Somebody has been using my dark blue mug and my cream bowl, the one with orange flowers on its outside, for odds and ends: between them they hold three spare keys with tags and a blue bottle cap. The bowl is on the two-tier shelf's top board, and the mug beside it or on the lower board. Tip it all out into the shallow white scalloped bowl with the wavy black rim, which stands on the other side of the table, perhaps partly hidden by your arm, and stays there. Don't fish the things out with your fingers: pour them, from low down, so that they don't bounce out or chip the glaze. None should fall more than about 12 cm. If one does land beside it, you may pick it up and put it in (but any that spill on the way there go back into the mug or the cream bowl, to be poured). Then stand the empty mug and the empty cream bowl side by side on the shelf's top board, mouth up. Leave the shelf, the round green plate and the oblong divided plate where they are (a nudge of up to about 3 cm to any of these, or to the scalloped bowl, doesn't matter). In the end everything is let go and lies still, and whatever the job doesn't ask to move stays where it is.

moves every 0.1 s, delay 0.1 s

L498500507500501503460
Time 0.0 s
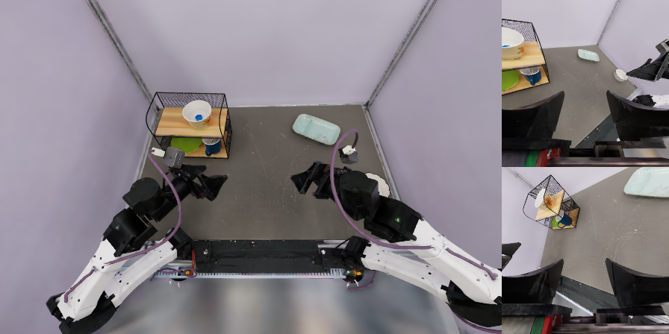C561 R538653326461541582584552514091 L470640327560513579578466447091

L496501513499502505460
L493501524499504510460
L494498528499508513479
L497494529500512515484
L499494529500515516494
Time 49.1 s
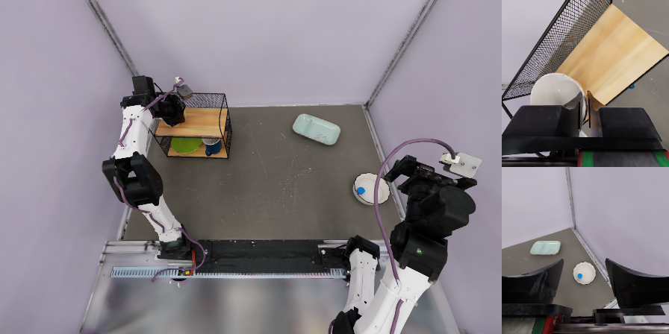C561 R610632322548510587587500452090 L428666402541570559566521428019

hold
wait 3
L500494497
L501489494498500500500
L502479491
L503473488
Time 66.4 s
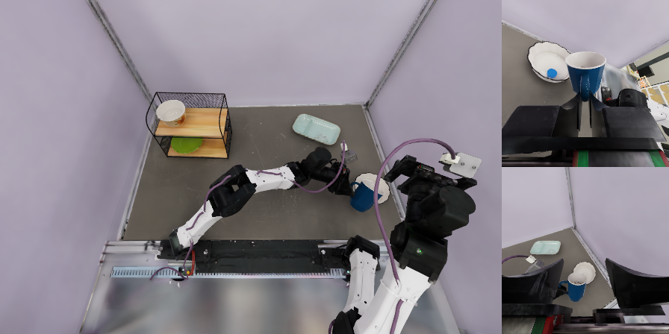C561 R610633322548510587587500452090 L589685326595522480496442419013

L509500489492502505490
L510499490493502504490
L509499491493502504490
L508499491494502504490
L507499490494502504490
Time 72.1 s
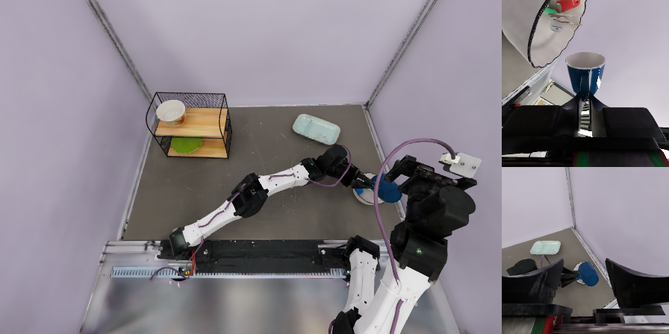C561 R610633322548510587587500452090 L607683331594528480534425557013

L497508508497499502490
L497508508498499502490
L495505508501499502490
L494502507505500501490
L491496504511502500490
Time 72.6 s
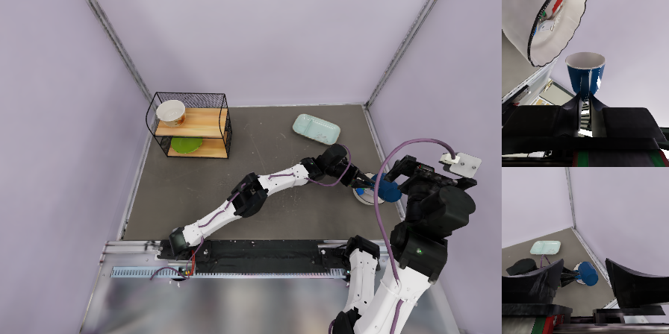C561 R610633322548510587587500452090 L606683332594527480534426558013

L489490500516504499490
L485482496521506498490
L482468495525507496490
L478454495529508493490
L476443497531509490490
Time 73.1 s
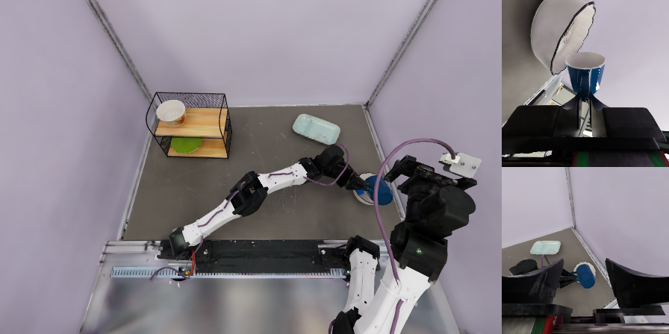C561 R610633322548510587587500452090 L603688332592533480539419545013

L473444498533510489490
L471452498533510489490
L469465498532510490490
L468473499532509491490
L469474499533510490490
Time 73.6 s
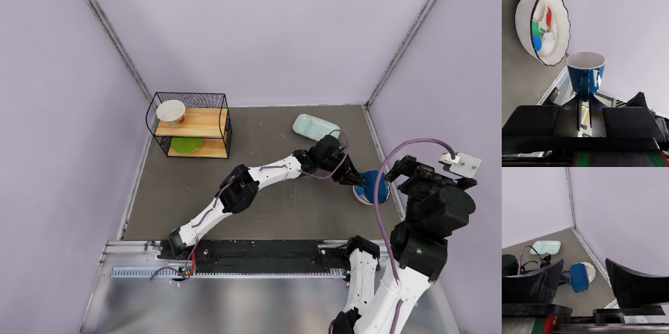C561 R610633322548510587587500452090 L595678332593533481535407513013

L469471500533510489490
L469466500534510488490
L469464499534510487490
L477466498527508489490
L480468498525508489490
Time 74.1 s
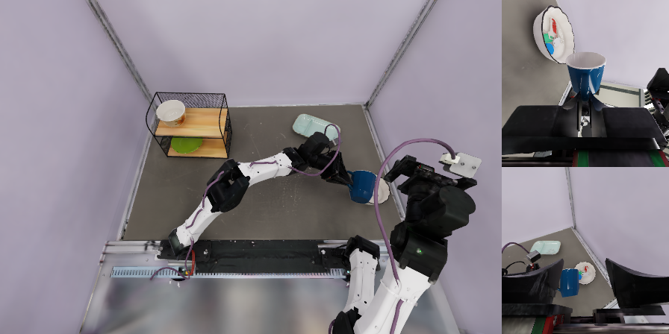C561 R610633322548510587587500452090 L584677333592534481531407480013

L482473498523508490490
L480478497521507492490
L482479498517506493490
L484477499516505493490
L485475499515505493490
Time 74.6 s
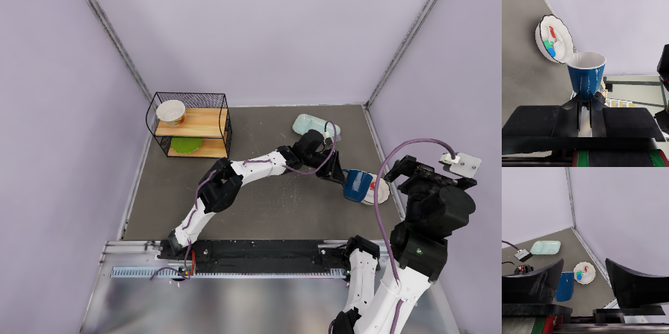C561 R610633322548510587587500452090 L579675333593533481524411461013

L484476498515504493490
L484476498515505493490
L485477497514504493490
L488477498511504494490
L491479498509503495490
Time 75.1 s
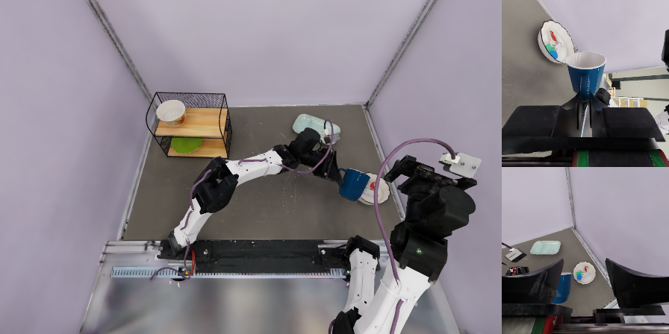C561 R610633322548510587587500452090 L576674333593532481519416450013

L493480498507502495490
L493480497505501495490
L493480497504501496490
L493480497504501496490
L495480498504501496490
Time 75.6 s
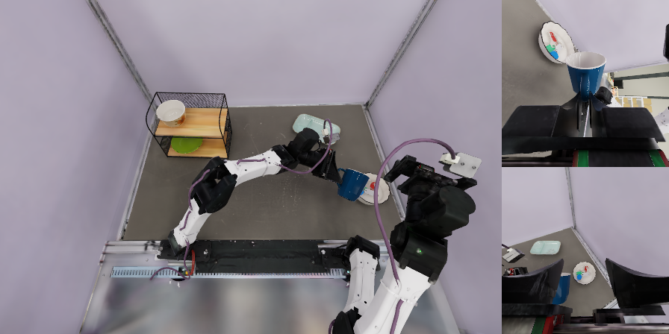C561 R610633322548510587587500452090 L575673333593532481518417447013

L496485499503501497490
L498494500
L500504500
L501510500
L501510500
